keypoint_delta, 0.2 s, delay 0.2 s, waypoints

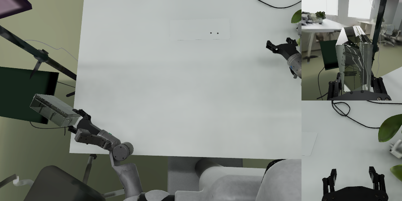R 443 881 422, -8 59 81, 99 -1 10, 72. L -414 816 103, -85 0 52, 51 -17 84, 57. Camera 991, -11 97 20, 99 11 0

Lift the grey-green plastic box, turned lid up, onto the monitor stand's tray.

L489492548467492449516499522
